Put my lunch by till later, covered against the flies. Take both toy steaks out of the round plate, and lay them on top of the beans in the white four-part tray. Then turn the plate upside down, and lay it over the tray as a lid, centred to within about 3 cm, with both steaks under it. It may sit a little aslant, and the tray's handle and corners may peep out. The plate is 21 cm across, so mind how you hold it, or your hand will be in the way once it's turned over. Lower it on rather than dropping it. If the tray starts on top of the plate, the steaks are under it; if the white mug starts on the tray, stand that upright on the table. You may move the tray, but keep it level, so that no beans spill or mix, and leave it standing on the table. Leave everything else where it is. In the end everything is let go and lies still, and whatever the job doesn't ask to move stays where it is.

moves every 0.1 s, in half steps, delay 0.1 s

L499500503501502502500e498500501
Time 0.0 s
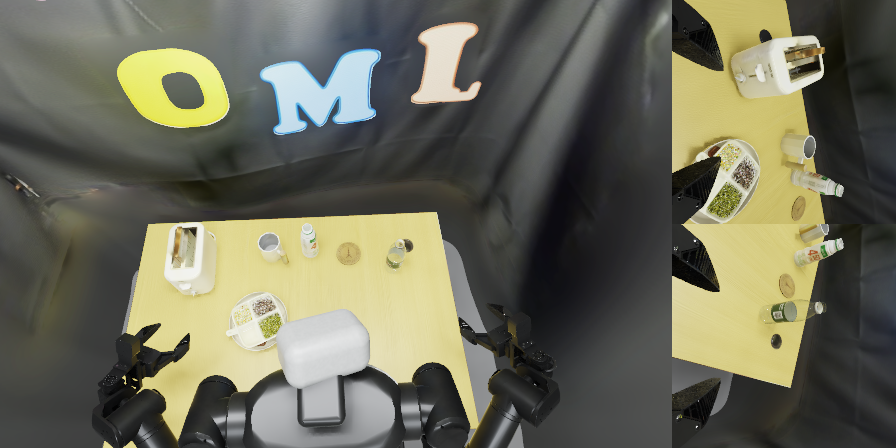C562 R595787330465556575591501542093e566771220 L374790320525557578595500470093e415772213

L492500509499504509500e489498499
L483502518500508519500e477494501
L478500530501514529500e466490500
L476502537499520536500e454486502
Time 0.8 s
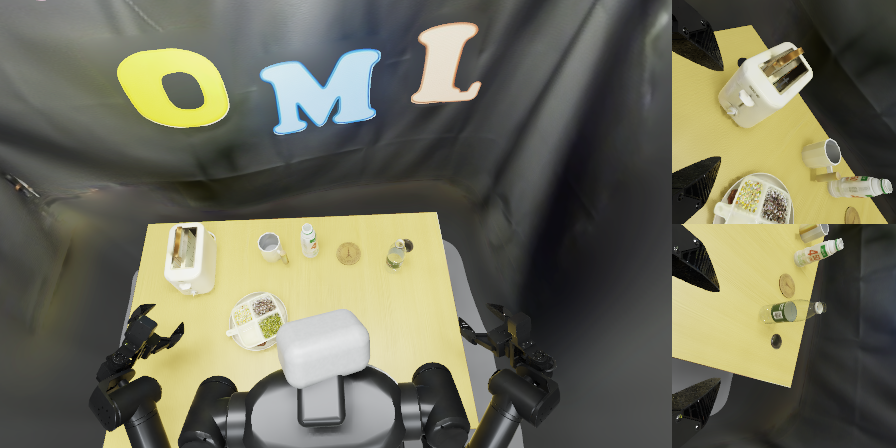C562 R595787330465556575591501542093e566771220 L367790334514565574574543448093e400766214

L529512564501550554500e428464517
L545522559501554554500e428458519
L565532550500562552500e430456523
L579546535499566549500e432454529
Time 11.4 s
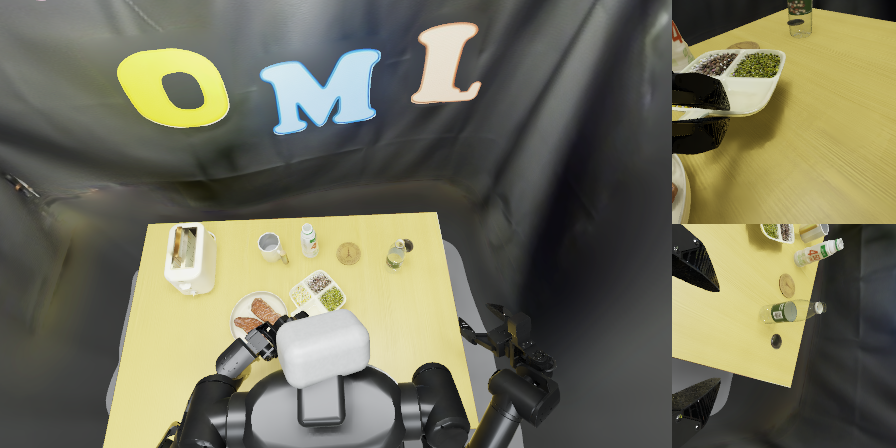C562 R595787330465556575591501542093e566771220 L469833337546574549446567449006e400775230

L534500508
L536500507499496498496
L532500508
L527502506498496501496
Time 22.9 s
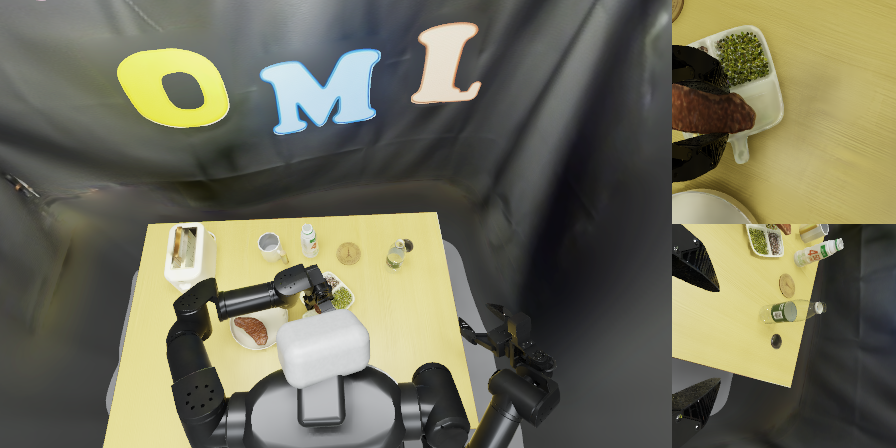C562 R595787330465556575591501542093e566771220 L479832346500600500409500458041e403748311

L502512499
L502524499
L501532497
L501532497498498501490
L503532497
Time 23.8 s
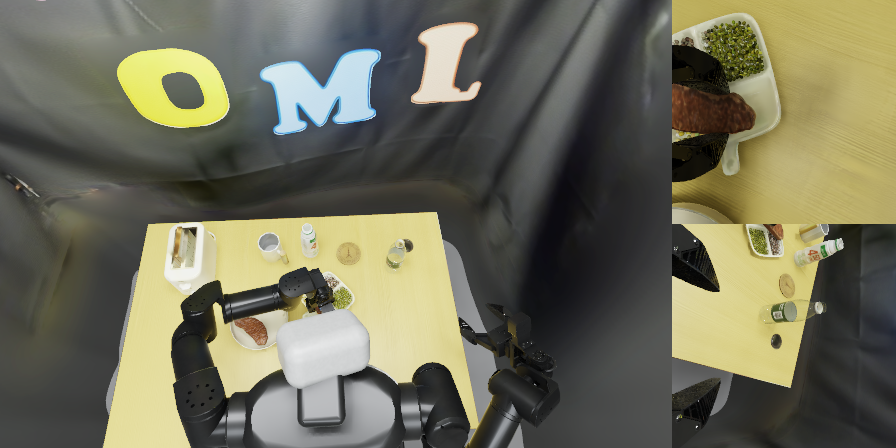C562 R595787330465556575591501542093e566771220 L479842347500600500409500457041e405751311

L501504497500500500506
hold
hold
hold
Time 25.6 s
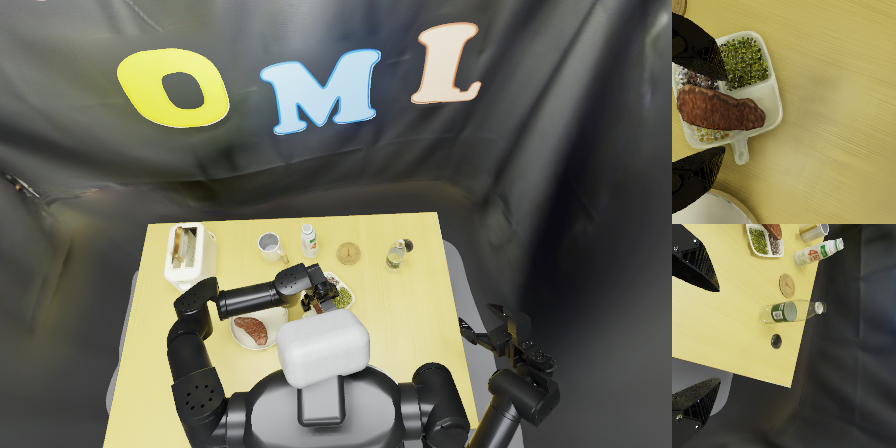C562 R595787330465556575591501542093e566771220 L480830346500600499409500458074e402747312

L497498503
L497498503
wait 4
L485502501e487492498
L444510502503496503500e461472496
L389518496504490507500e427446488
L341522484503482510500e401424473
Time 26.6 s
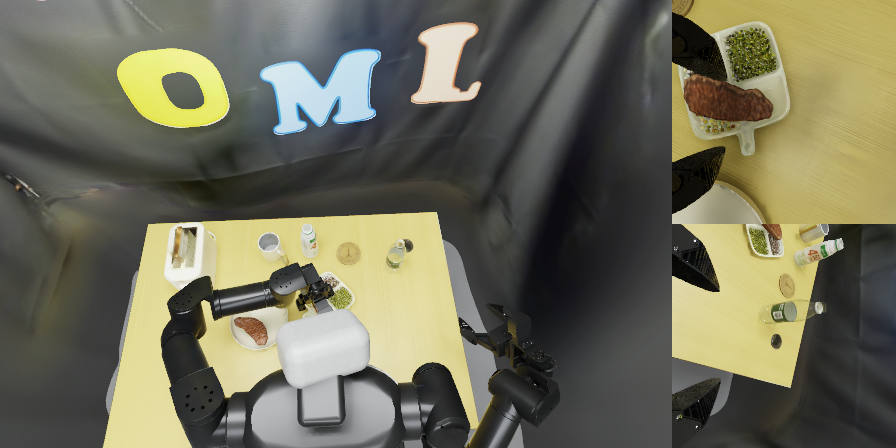C562 R595787330465556575591501542093e566771220 L470831347499600501411500454074e394741309

L313520468501474508500e388412452
L309514449499466504500e387410432
L326506431498460501500e397418416
L363502423496460495500e416436412
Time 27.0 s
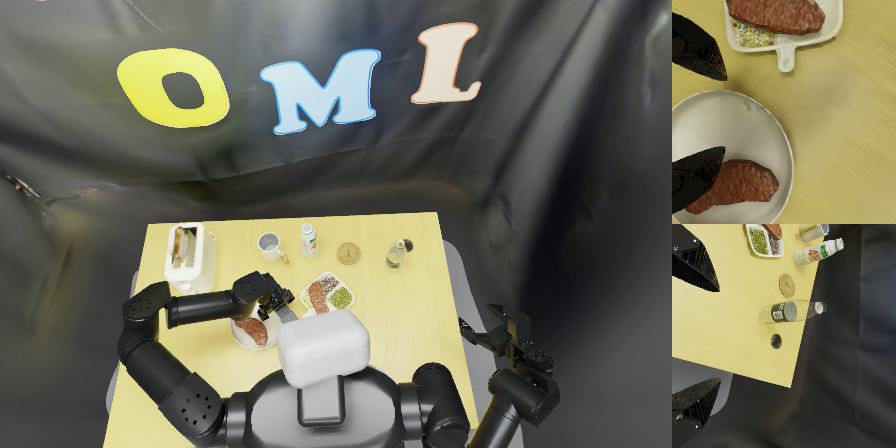C562 R595787330465556575591501542093e566771220 L434834339497600501425498434074e375726299

L407500429498466492500e439456421
L448500452499478496500e466476446
L484500476499492498500e487492479
L500500494
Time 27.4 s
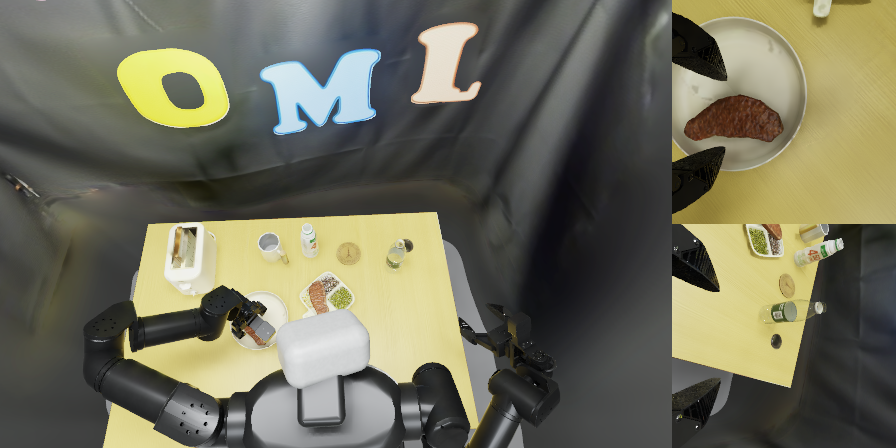C562 R595787330465556575591501542093e566771220 L421834329500600500437500423074e365719288

hold
hold
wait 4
L499512498
L499524498
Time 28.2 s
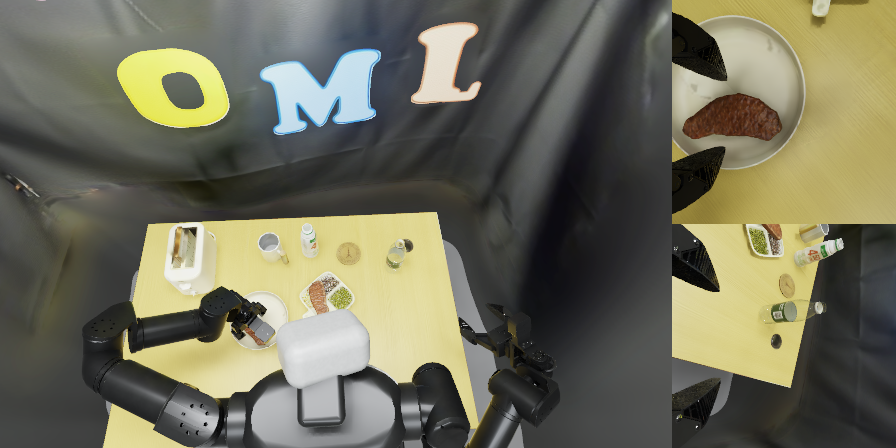C562 R595787330465556575591501542093e566771220 L422834329501600500437501423074e366719288

L499532496498498501500
L499532498
L499528498501498502500
L499528498
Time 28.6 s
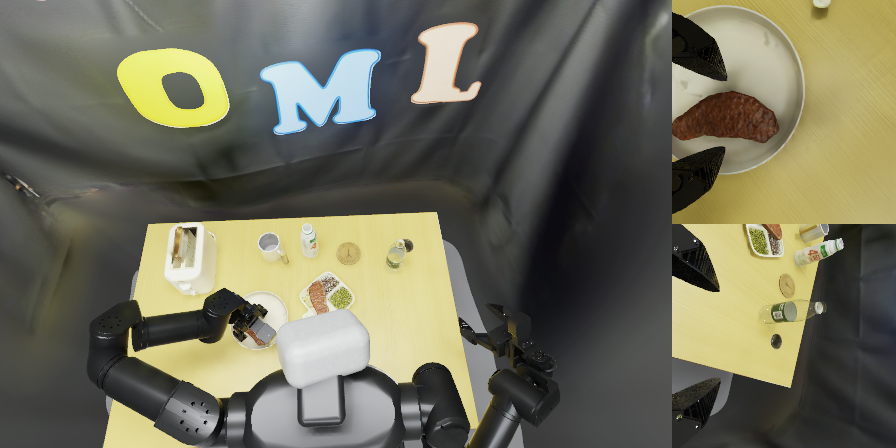C562 R595787330465556575591501542093e566771220 L421840329501600500438501422074e367721290

L499532498
L497532499
L499532498
L501520497
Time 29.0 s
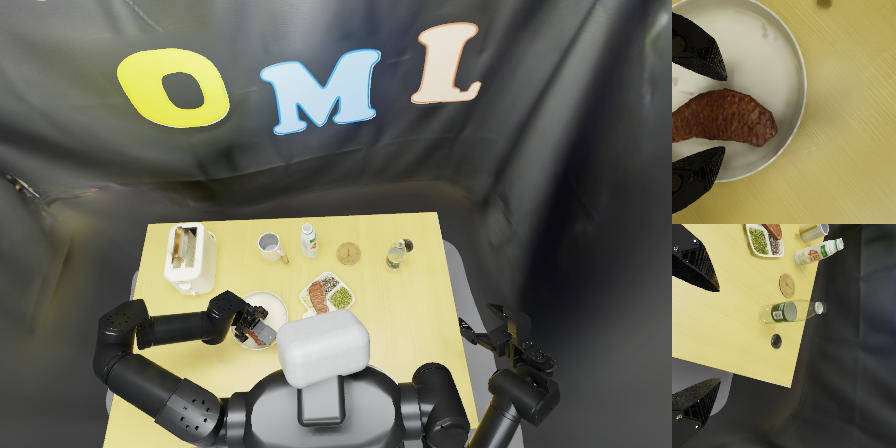C562 R595787330465556575591501542093e566771220 L422846329501600501438501421074e368723292

L499508498498500501474
L500502500500500500474
L500502500500500500479
L500502500500500500486
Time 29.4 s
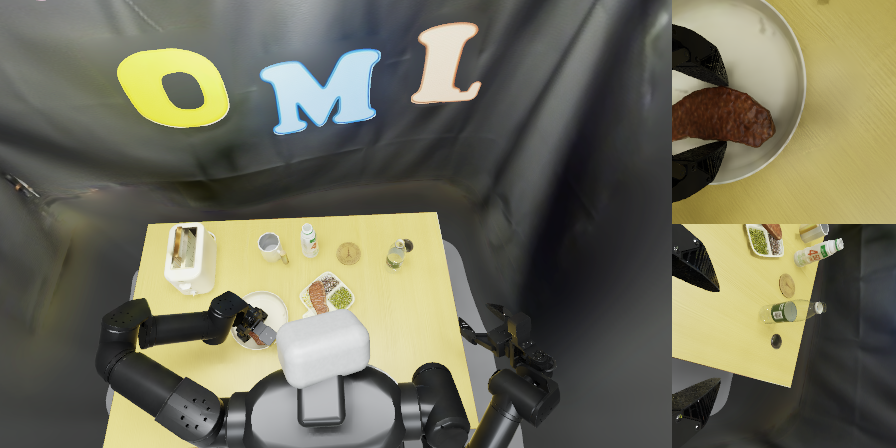C562 R595787330465556575591501542093e566771220 L421847328500600500438500421063e369724292

L500502500500500500486
L500502500500500500486
L500490500
L500478500
L501468502
L501466504
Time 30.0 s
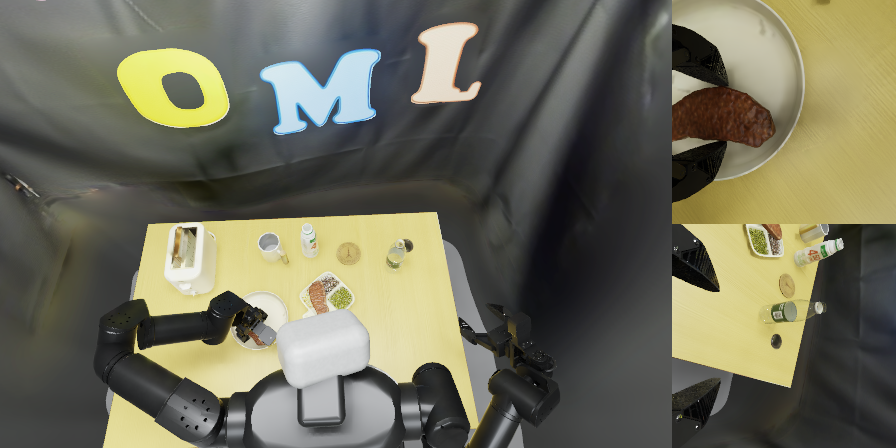C562 R595787330465556575591501542093e566771220 L421844328500600500438500421063e368723291

L499478504
L499478504
L499472503
L501466504
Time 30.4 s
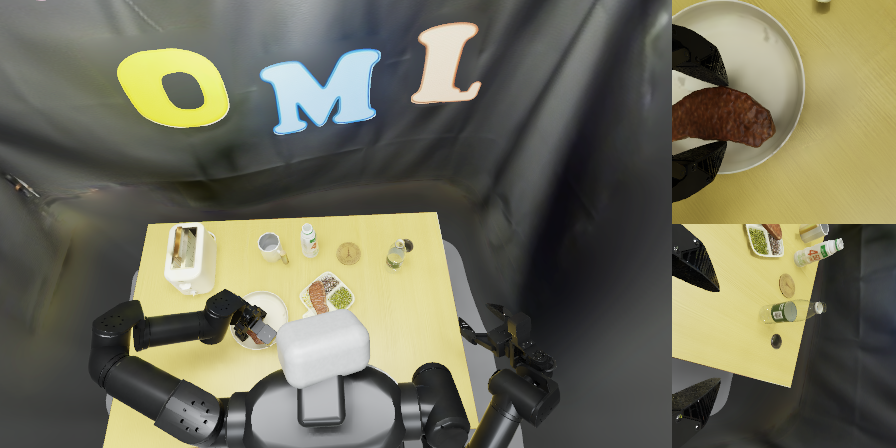C562 R595787330465556575591501542093e566771220 L421839328500600499438500421063e367721290

L501466504
L501476504
L501490504
L501496504
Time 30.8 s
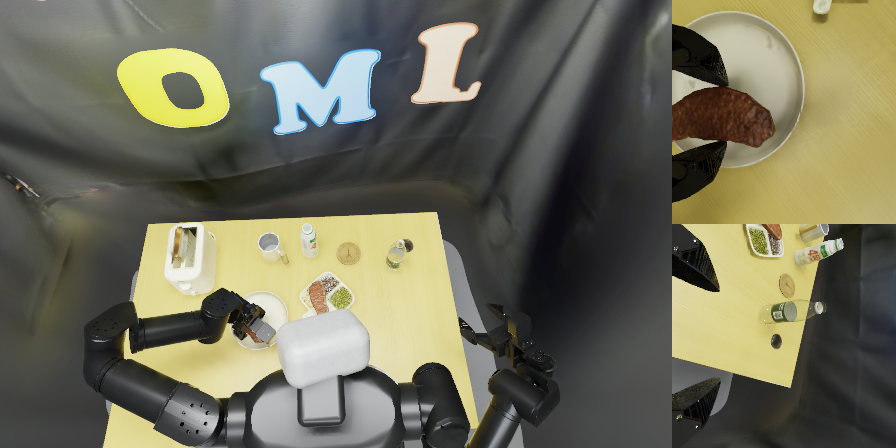C562 R595787330465556575591501542093e566771220 L421835328500600500438500421063e366719288

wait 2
L505498509500504500490e504500507
L520498529501514502490e516504529
L543498560502524506490e538512557
L573496581502534506490e558522580
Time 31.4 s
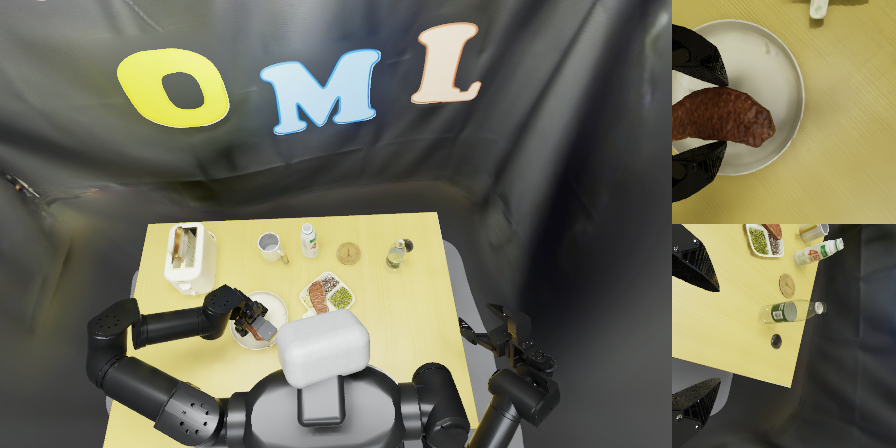C562 R595787330465556575591501542093e566771220 L425835333498600500432499427063e370721294

L607492596502540506490e580532592
L639486596503544503490e600540594
L671478585502544499490e615546589
L688472567501542497490e628552576
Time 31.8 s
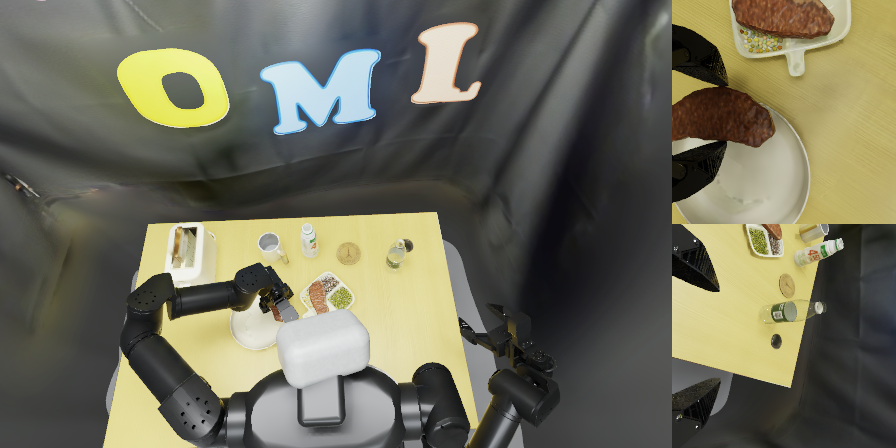C562 R595787330465556575591501542093e566771220 L450832351495600501413496451063e387727310

L692468547500536494490e631552558
L682466523498530492490e625546541
L656468508496524493490e610538527
L620472499496518493490e585530514
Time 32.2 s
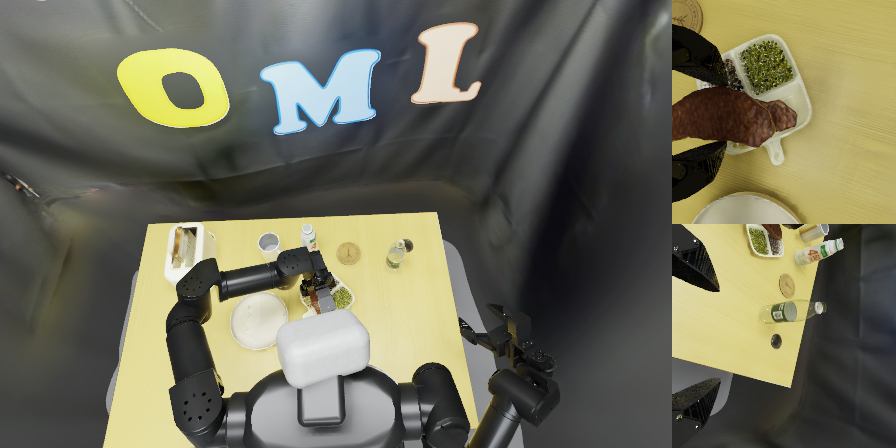C562 R595787330465556575591501542093e566771220 L485825357498600501404499473063e409736320

L573482497498510494490e552518506
L529494499e521508501
L506500498
hold
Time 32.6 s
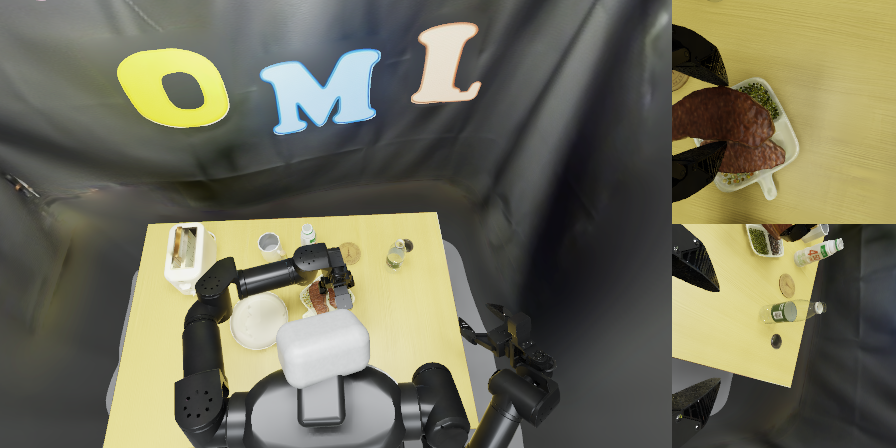C562 R595787330465556575591501542093e566771220 L494823356501600500403501477063e417739321

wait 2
L500512500
L500524500
L499532498
L499534498
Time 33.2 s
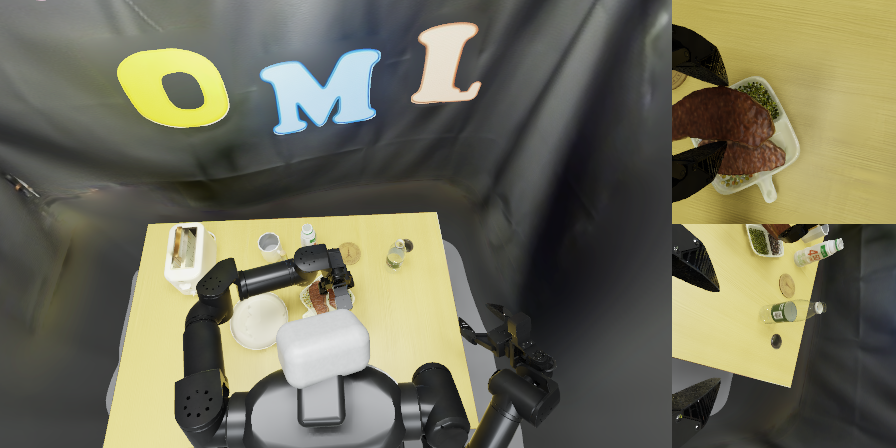C562 R595787330465556575591501542093e566771220 L494827357501600500403501477063e418740321

L499532498
L499532498
L501524497
L501524497
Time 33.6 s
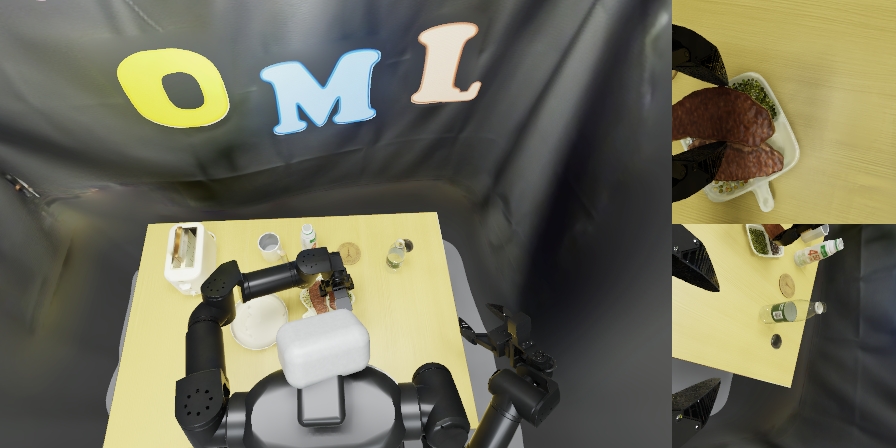C562 R595787330465556575591501542093e566771220 L494832356501600500403501477063e420742320

L501528497
L499532496
L499532496
L499532498
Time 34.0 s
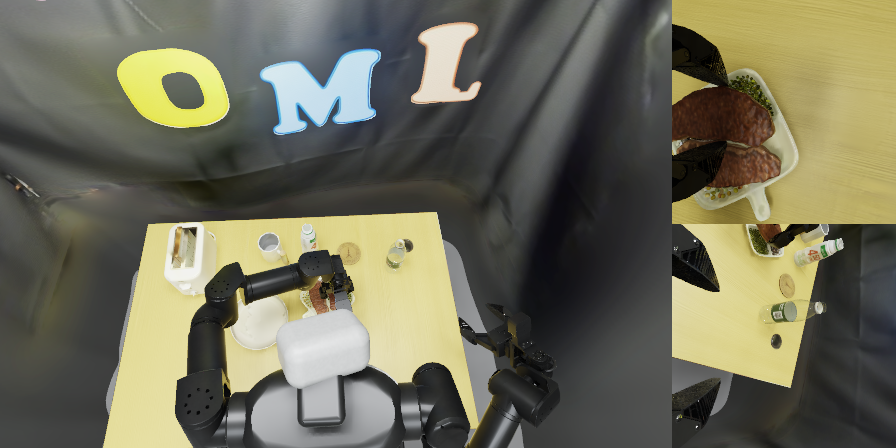C562 R595787330465556575591501542093e566771220 L494837356501600500403501477063e421744320

L499532498
L499524498
L499516498
L502514499
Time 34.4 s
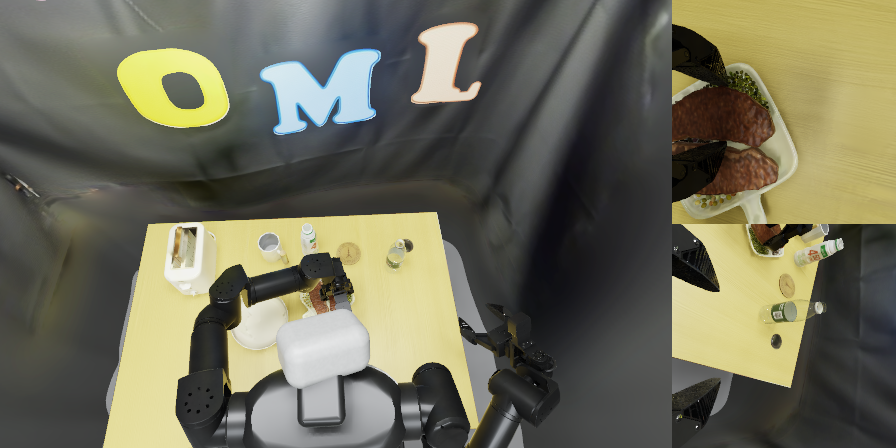C562 R595787330465556575591501542093e566771220 L494842356501600500403501477063e423745319

L501510497499502503514
L501504497499502503506
hold
hold
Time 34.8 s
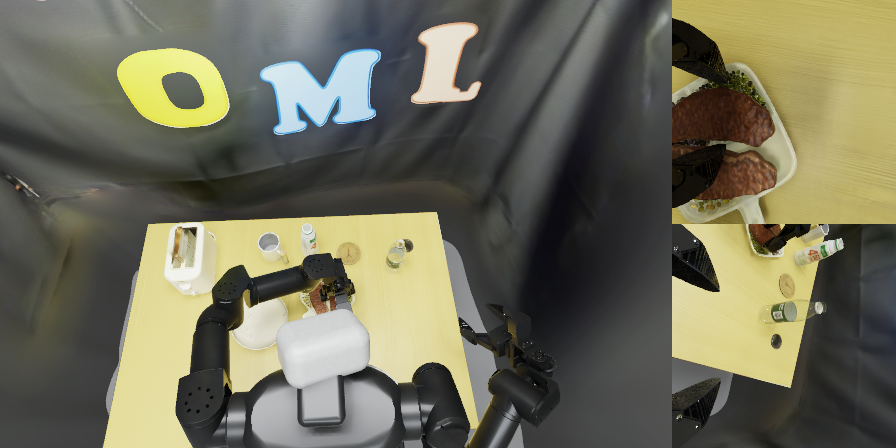C562 R595787330465556575591501542093e566771220 L494843356500600499403500478069e424746319

hold
hold
L498488501
L498476501
L501470502
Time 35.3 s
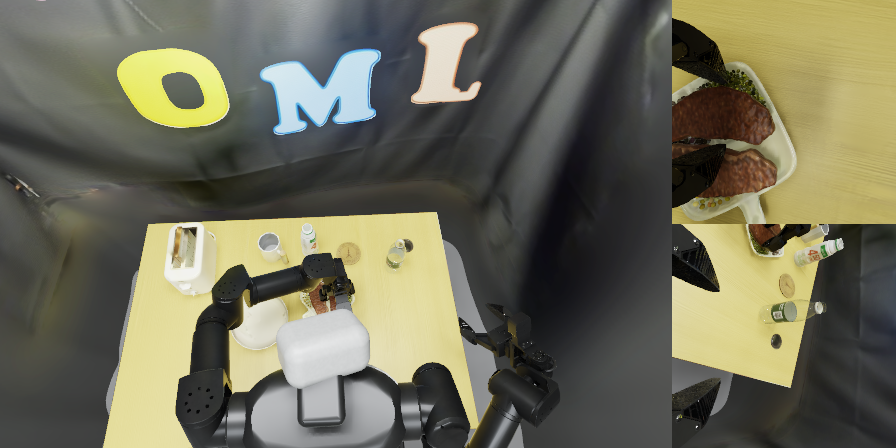C562 R595787330465556575591501542093e566771220 L494841356500600499402499478069e423745319

L501476504
L501476502501500497524e487502498
L499472503501498497524e487500498
L502470499499498498520
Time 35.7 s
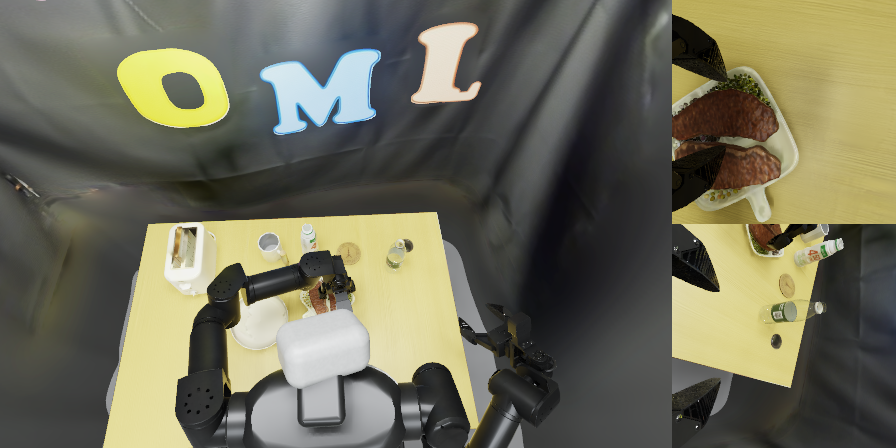C562 R595787330465556575591501542093e566771220 L494836356500600500402500478084e421744320

L502468499500500500508
L501468502
L501480502
L499492504
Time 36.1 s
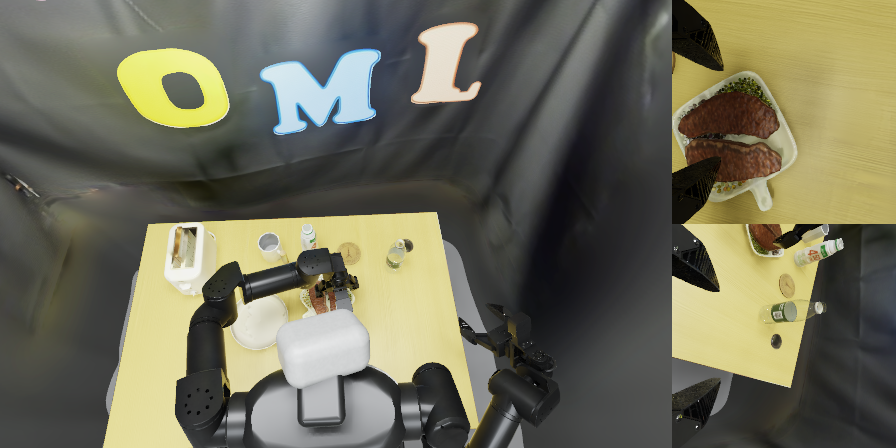C562 R595787330465556575591501542093e566771220 L494831356500600500402500478093e420742320

hold
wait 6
L475502495499498504500e487494500
L413508486499498517500e456476502
L338514469495494531500e422454498
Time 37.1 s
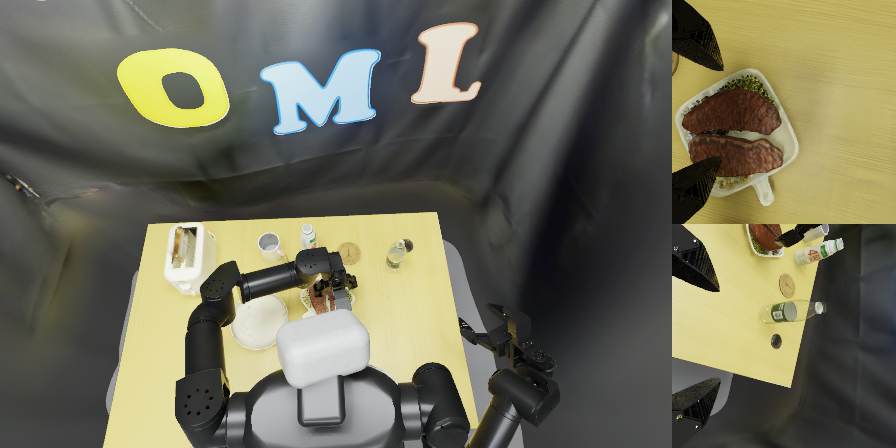C562 R595787330465556575591501542093e566771220 L487831355496600499403496477093e415739320

L298512448491490537500e405442491
L305506437488488535500e409444486
L367502447491492524500e439462486
L443500472497498509500e474482492
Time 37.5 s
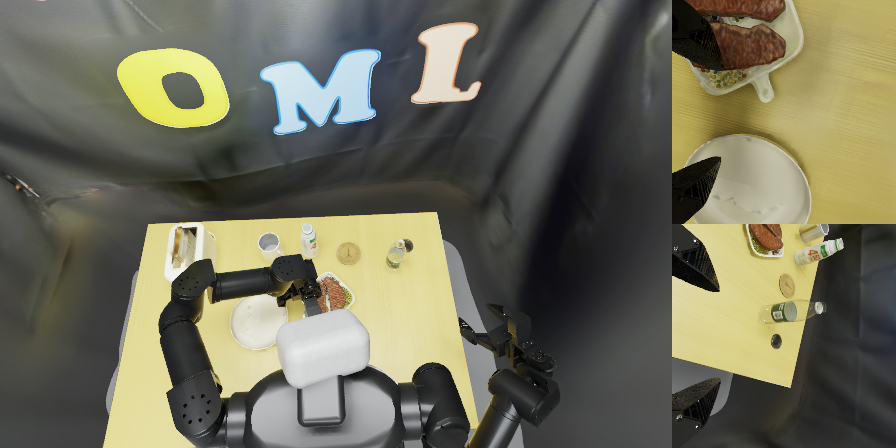C562 R595787330465556575591501542093e566771220 L452832345475596491408473471093e401731319

L487500492
hold
hold
hold
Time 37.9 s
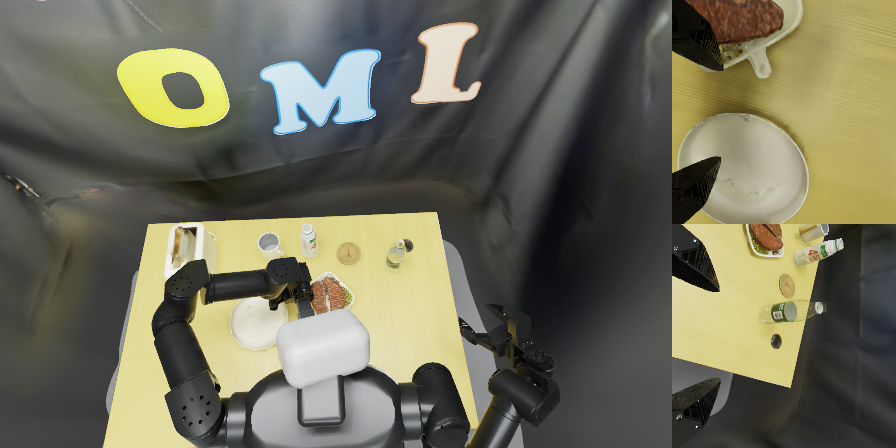C562 R595787330465556575591501542093e566771220 L451832344474596491408473471093e399730318

L497512497499500503460
L492524496498500501460
L492532496500500500460
L490532495500500500460
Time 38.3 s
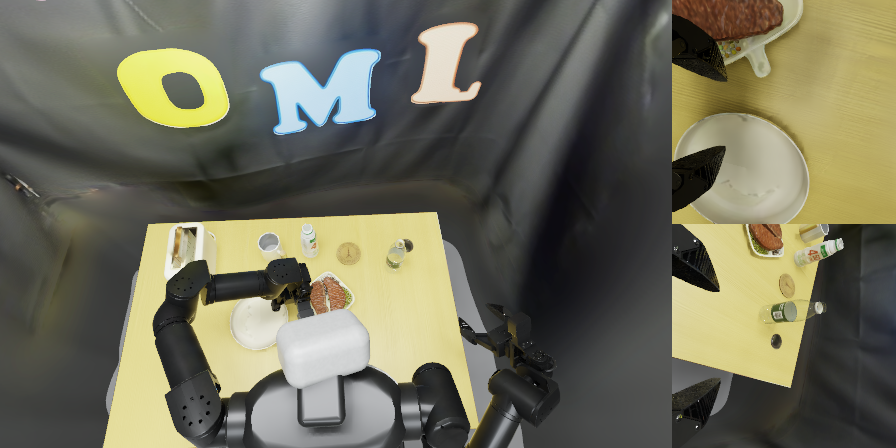C562 R595787330465556575591501542093e566771220 L450836344474596491408472471057e399731318

L490530495500500500475
L490530495499500503485
L492530494499500503495
L494528496
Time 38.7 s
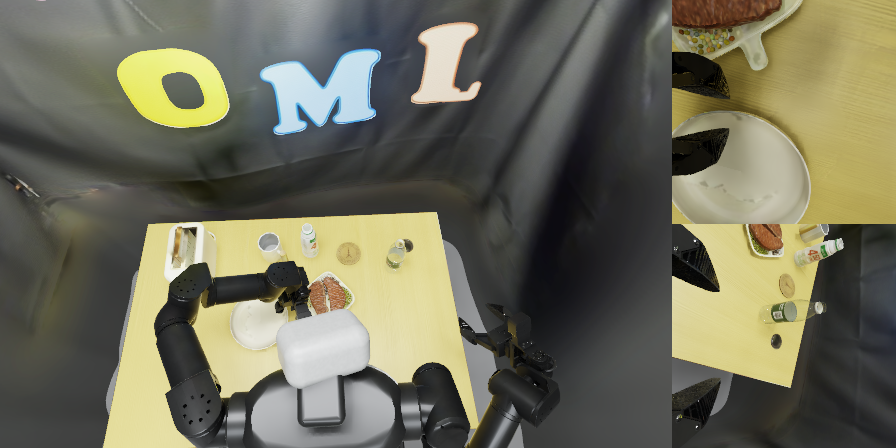C562 R595787330465556575591501542093e566771220 L448841344473596491409472470033e399733317

L496520495
L499510496500502500468
L501504497500502500468
L501502497500500500476
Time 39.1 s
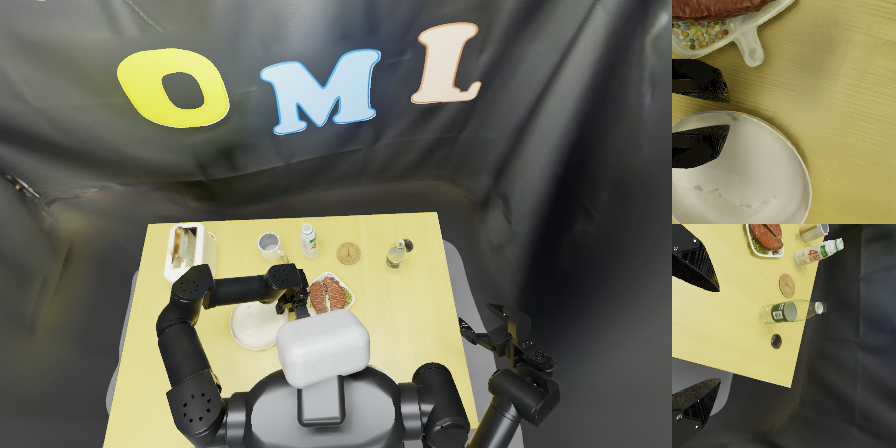C562 R595787330465556575591501542093e566771220 L447844343473596491409472471006e400734317

L501502497500500500494
hold
hold
hold
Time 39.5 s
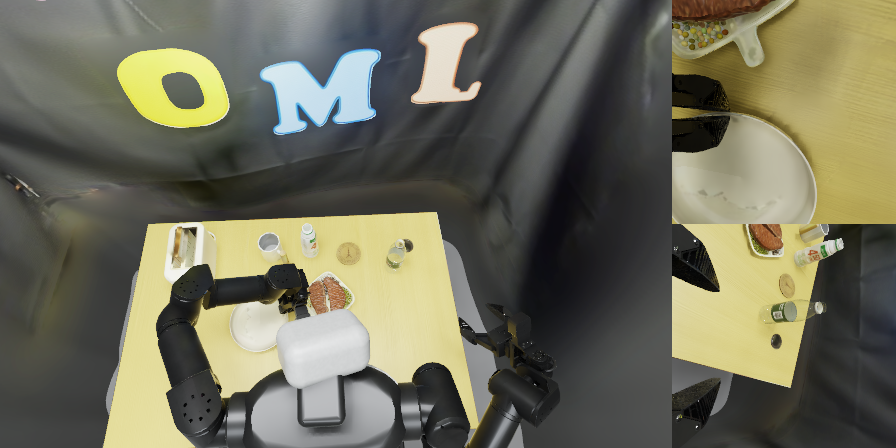C562 R595787330465556575591501542093e566771220 L447844343473596491409472471003e399734317

L501488497
L501476497
L501468504
L501466508
L500466506
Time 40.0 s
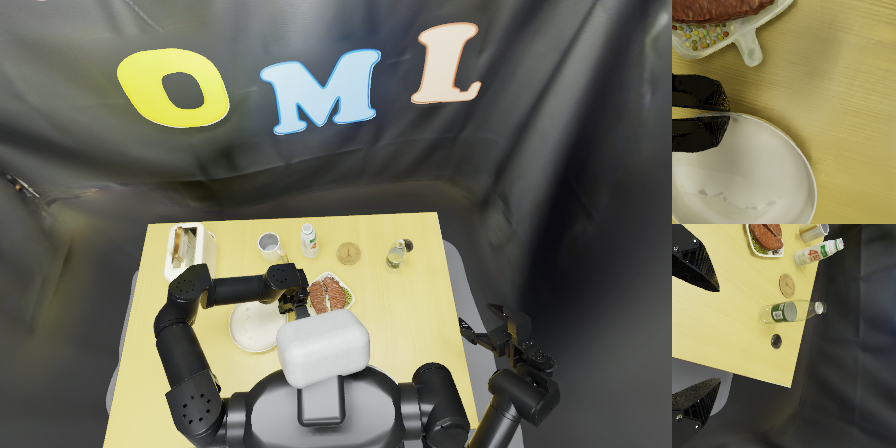C562 R595787330465556575591501542093e566771220 L447839342473596491409471471003e398732317

L499466504
L499466504
L500472506
L500484506
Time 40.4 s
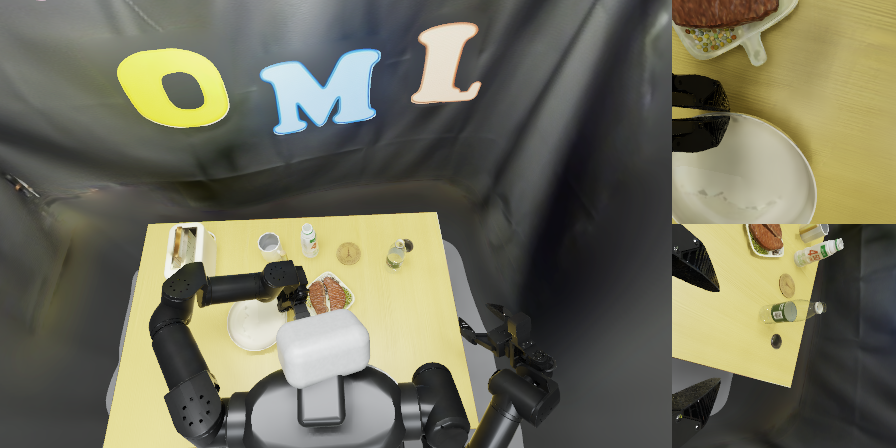C562 R595787330465556575591501542093e566771220 L447834342473596491409472471003e396730317

L499492504
L499496503
L499496504
L499496504
L499496504
L499498504
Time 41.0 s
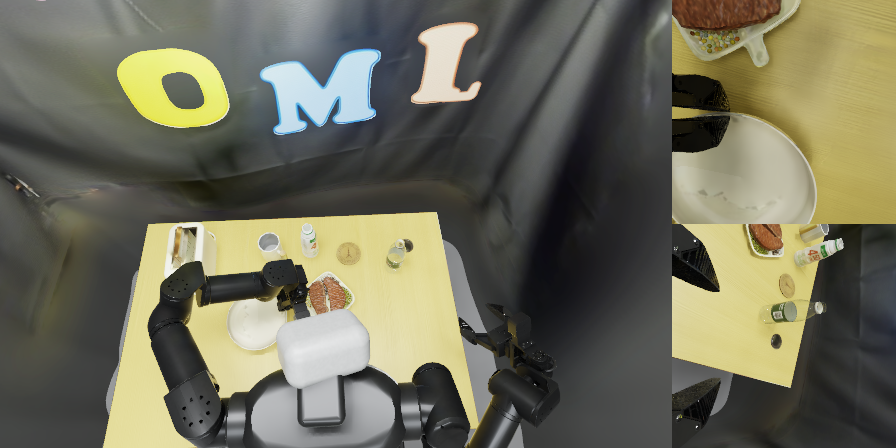C562 R595787330465556575591501542093e566771220 L447833343473596491409472471003e396729316

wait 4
L512496505500502494498e495500497
L545486517505504477498e487500492
L588466532510506455498e476502485
L622434546516510438498e465502478
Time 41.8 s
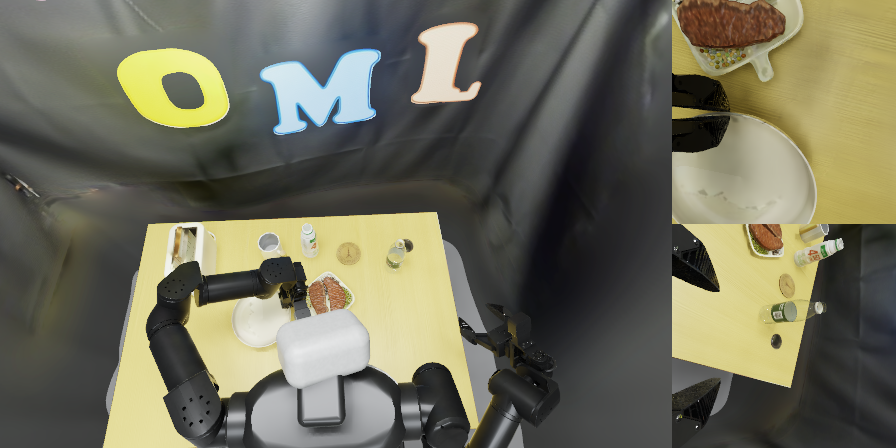C562 R595787330465556575591501542093e566771220 L457830346489599495405488473003e393729315

L638396560521512428498e459502471
L637356565527514422498e453500467
L617324563531514421498e450498462
L590304551533516426498e451496459
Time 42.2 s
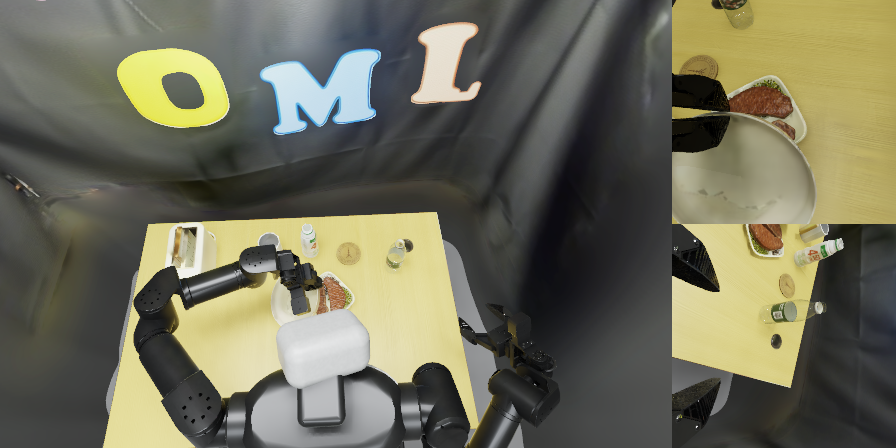C562 R595787330465556575591501542093e566771220 L484803359543590511411544485003e385729309

L560304537531516435498e455494460
L536322520529514448498e463494464
L517362507524510463498e469494470
L508416498515508476498e481496481
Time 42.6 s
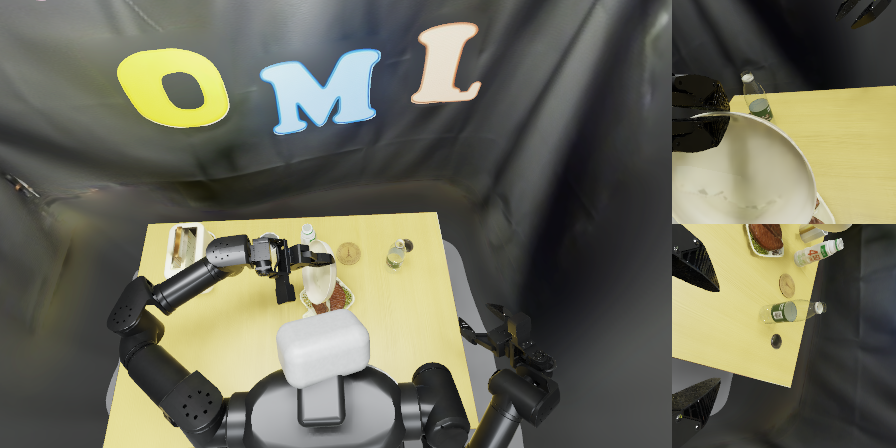C562 R595787330465556575591501542093e566771220 L493768364574564520434575505003e378728303

L503468495505504490498e493498492
L501494496
L503500495
hold
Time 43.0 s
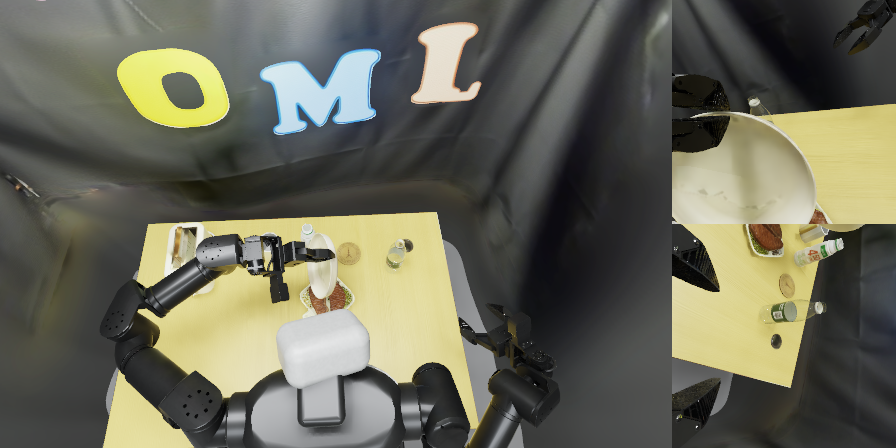C562 R595787330465556575591501542093e566771220 L493764364577560521437578508003e376728301

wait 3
L503500501e500502500
L506500506503502495498e503506501
L512498517505502490498e507512502
L516498524506502485498e510518505
L520500529506502481498e513522506
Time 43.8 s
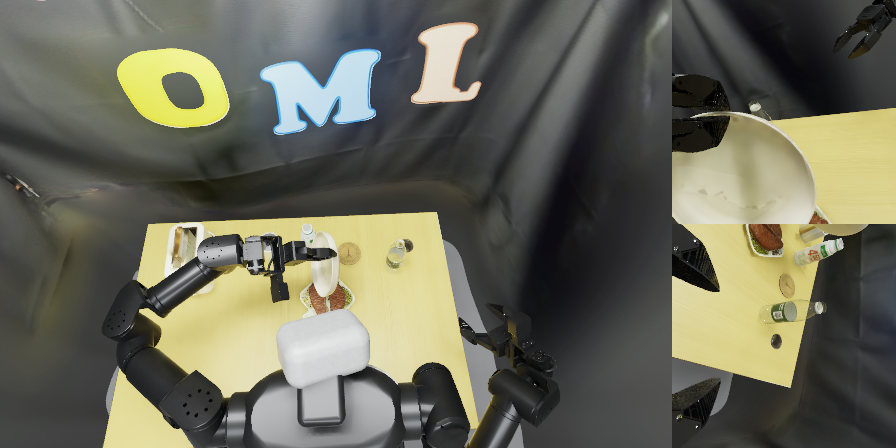C562 R595787330465556575591501542093e566771220 L495763366581554521443581512003e377730301

L523504530508502479498e516528505
L520508529509504476498e518534505
L519512525508506474498e522538503
L514518525506506473498e524540503
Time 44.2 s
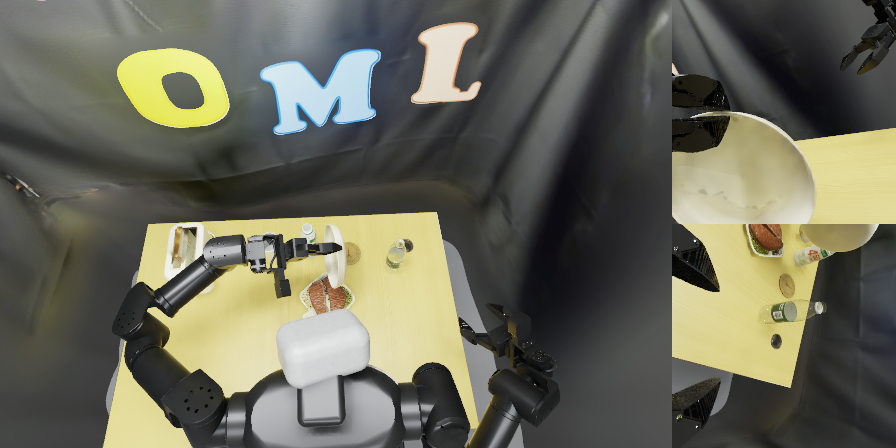C562 R595787330465556575591501542093e566771220 L500764372590538521458589520003e380736302

L512524517504506473498e526542502
L508530510501506472498e527546500
L504538501499508471498e528548497
L498546494498508473498e530548494
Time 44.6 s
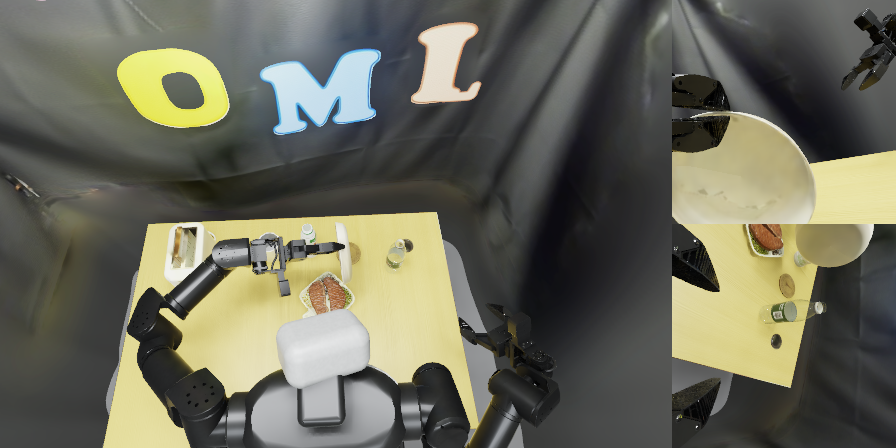C562 R595787330465556575591501542093e566771220 L501769373597518516478595524003e385744302

L493550485496508474498e529548491
L489550478493508473498e530546488
L487552473490506476498e529544486
L486554469488506477498e529542484
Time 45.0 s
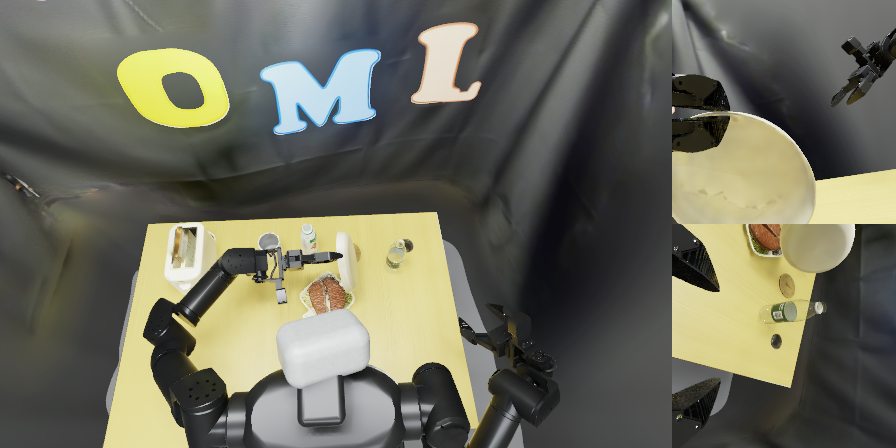C562 R595787330465556575591501542093e566771220 L499780368600501510497598522003e391753300

L484550465486506477498e527540485
L484548465485504480498e526536483
L483540468487504481498e522530484
L484534471489502485498e518526486
